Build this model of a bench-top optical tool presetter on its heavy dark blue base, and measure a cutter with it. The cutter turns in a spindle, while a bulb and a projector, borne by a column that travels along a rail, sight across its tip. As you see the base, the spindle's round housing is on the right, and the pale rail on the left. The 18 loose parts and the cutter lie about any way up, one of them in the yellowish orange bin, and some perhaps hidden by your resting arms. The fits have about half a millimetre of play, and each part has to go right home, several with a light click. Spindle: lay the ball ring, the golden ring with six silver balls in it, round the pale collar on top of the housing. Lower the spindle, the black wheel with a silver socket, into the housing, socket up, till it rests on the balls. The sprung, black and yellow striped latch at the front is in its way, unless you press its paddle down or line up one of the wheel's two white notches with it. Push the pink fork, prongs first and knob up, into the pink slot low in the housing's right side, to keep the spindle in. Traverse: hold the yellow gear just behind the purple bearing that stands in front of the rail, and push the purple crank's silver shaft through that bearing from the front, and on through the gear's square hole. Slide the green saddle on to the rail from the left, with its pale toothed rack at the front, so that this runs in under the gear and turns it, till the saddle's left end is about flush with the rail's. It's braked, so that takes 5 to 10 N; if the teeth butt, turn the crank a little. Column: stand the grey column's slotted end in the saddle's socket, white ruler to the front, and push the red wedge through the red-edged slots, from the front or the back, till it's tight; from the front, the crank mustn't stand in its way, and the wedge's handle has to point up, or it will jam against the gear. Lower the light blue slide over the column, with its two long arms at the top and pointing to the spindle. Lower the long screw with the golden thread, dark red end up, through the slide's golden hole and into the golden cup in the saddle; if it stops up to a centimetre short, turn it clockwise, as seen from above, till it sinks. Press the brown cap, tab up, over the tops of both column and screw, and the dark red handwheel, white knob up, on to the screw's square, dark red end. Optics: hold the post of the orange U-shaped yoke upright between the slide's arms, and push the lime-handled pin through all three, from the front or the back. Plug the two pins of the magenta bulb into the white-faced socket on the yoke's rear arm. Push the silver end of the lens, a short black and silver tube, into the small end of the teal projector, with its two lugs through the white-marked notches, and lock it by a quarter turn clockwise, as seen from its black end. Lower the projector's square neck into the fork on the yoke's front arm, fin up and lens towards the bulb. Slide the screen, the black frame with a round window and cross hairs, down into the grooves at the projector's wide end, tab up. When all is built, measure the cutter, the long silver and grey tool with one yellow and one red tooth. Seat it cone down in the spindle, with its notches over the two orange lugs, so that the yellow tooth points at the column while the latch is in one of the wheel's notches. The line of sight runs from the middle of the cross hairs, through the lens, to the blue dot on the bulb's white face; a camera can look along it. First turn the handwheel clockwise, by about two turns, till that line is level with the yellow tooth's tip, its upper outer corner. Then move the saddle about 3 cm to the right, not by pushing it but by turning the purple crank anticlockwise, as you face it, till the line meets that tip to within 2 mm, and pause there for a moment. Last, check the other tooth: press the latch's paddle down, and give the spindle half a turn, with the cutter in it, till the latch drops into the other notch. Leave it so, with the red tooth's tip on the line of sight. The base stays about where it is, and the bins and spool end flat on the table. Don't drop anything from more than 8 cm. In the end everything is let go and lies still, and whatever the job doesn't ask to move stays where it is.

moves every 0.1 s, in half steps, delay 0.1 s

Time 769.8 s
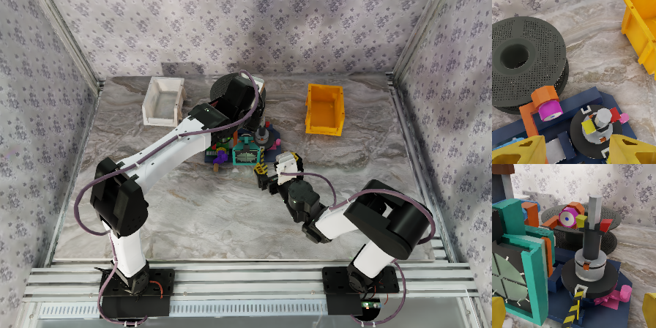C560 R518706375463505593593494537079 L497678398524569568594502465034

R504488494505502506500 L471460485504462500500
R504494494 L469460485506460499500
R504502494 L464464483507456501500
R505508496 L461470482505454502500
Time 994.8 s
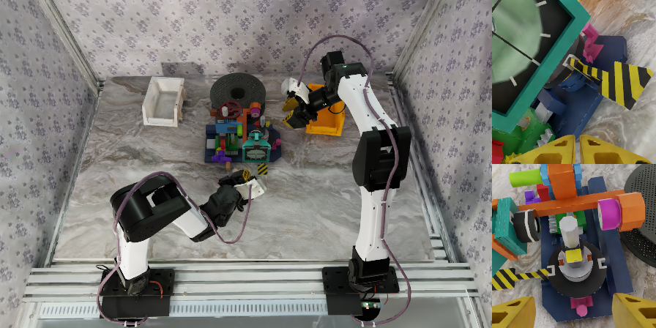C560 R525698406421561505509503600045 L496718369535533588556568452000

R513464509508512507507
R515464509508512507500
R510466508510510507500
R506468508509506505500
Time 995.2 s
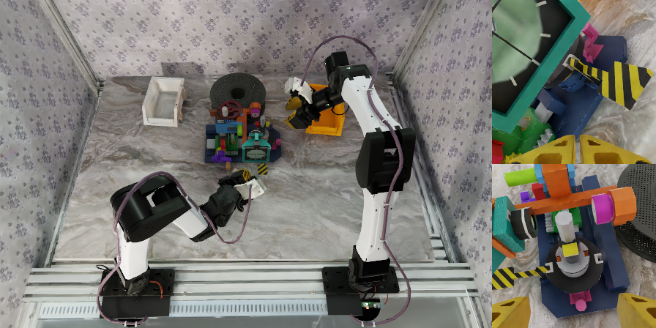C560 R527697406421560508513503599049 L496718369535533588556568452000

R501470508509504505500
R500470509507504506500
R500470509507504506500
R500470509509504505500
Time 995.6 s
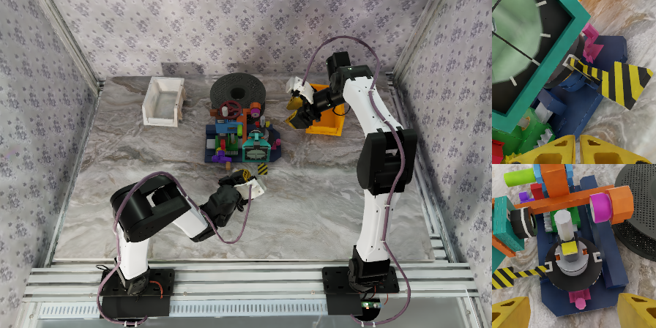C560 R527697406420560509513504599049 L496718369535533588556568452000

R500472509509502505500
R501476506506502504500
R499486503
R499494503
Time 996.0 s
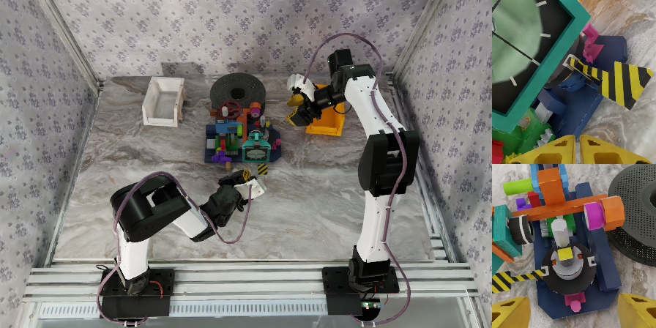C560 R527694407420559511515501599049 L496718369535533588556568452000

R499496503
hold
hold
hold
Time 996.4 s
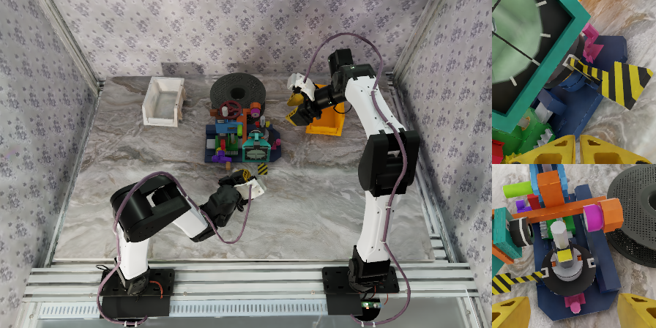C560 R527693407420558511515501599049 L496718369535533588556568452000

hold
hold
hold
hold
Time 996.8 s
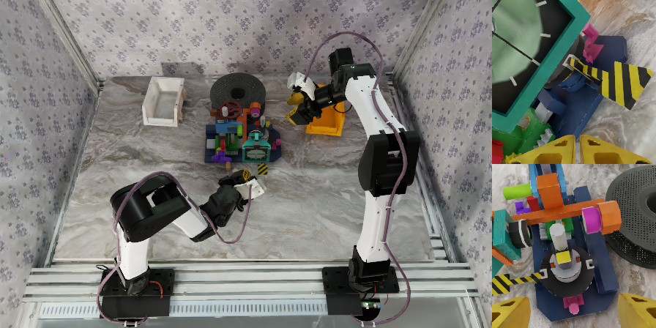C560 R527693407419558512515500599049 L496718369535533588556568452000

hold
L494498483
L491496465
L478482453500500500517
L469468446500498500517
L463460449500496500530
L455464450499496503519
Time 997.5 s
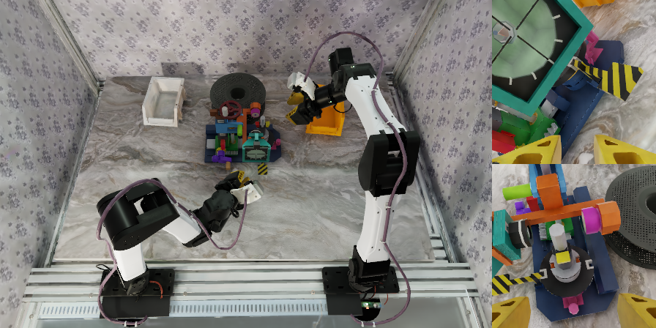C560 R527693407419558512515500599049 L493711363538529588558567453025

L453480451494496507527
L452490454494494511518
L459500459492494512527
L464510464493494514518
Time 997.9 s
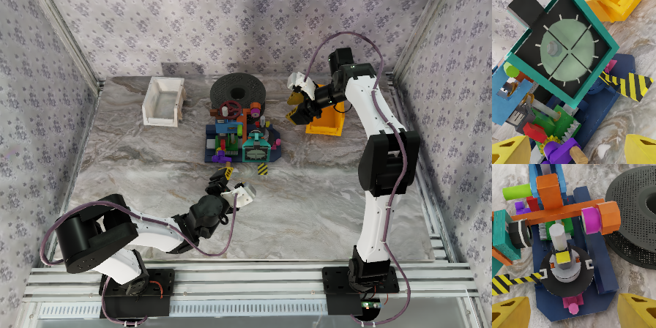C560 R527693407419558512515500599049 L488701356539527588560565454060

L470524477491494515509
L475532485491496515500
L482534490493496514500
L484532490494496511500
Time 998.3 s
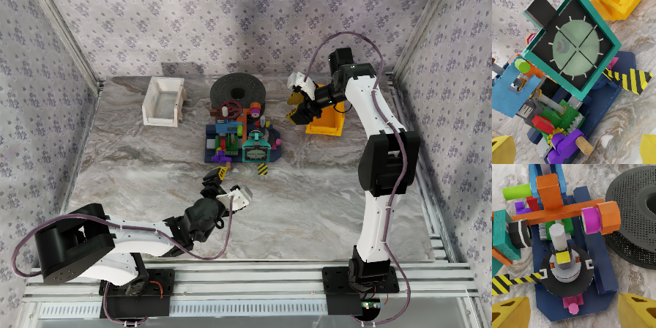C560 R527693407419558512515500599049 L486701354538529588559566453069

L485528491496496511500
L485526491495496509500
L490520493497498508500
L496512495
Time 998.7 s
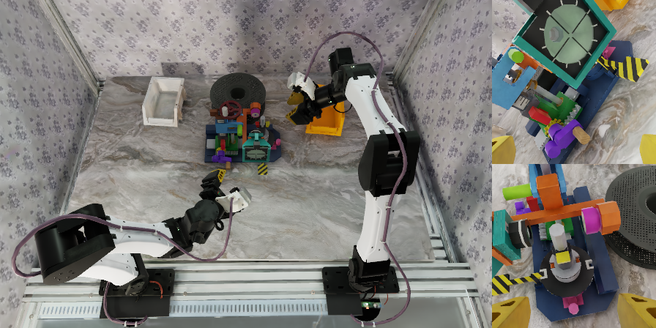C560 R527693407419558512515500599049 L485704353536532588557567452069

L497504499
hold
hold
hold
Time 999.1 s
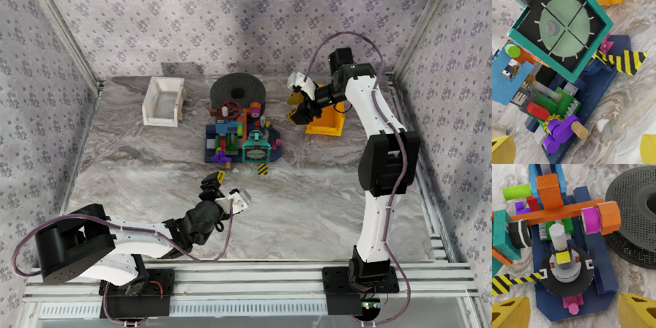C560 R527693407419558512515500599049 L485704353535532588556568453069

hold
hold
hold
hold
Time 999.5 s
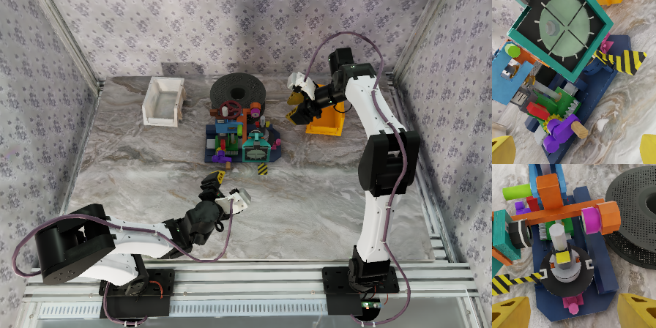C560 R527693407419558512515500599049 L484704353535532588556568453069

hold
hold
hold
hold
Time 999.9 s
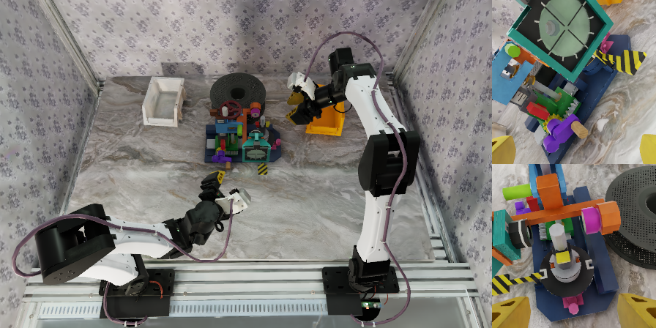C560 R527693407419558512515500599049 L484704353535532588556568453069

hold
hold
hold
hold
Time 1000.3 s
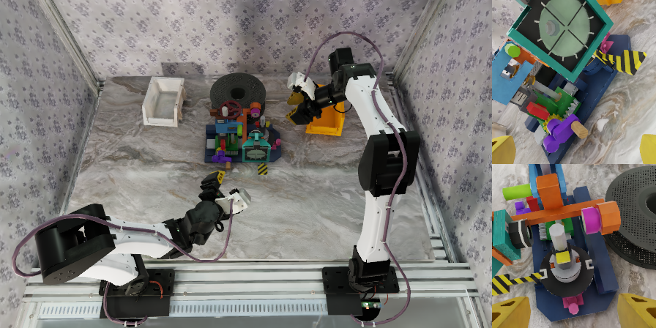C560 R527693407419558512515500599049 L484704353535532588556568453069

done
